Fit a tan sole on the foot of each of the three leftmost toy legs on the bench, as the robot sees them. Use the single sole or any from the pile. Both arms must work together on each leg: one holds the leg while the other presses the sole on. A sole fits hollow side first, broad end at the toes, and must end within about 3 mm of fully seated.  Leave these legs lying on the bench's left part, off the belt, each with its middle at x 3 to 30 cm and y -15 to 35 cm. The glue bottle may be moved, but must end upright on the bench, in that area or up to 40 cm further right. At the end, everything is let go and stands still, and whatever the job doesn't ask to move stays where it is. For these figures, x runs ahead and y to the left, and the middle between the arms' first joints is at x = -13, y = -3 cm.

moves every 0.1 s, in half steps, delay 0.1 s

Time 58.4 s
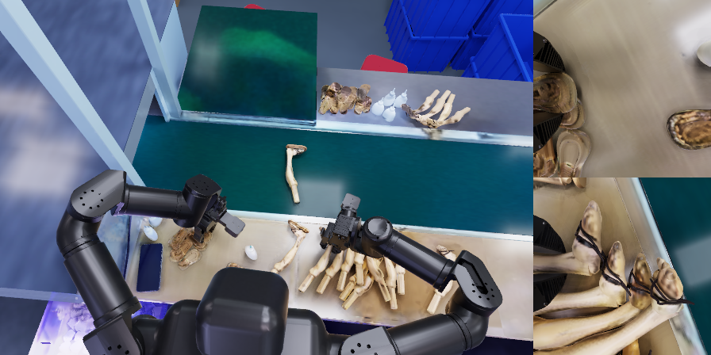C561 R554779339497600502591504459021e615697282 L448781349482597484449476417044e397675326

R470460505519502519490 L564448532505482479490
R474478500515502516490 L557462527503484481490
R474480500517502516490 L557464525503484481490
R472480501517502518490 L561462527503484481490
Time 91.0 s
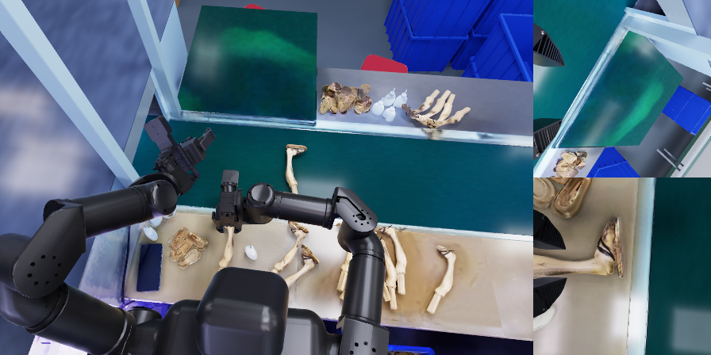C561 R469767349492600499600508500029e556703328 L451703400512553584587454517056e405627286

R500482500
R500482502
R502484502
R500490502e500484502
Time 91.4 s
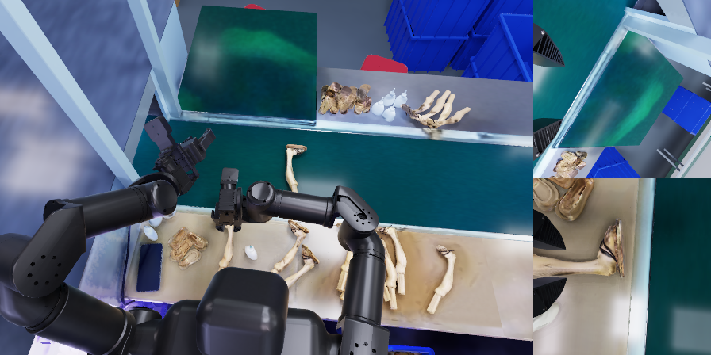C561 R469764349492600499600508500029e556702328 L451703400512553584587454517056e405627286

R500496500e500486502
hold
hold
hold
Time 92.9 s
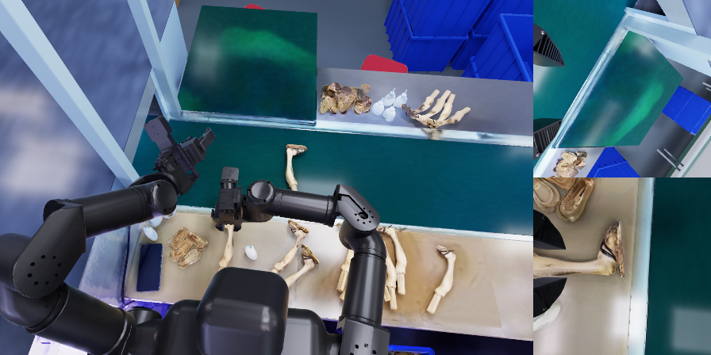C561 R469763349492600499600508500029e556700328 L451703400512553584587454517056e405627286

done
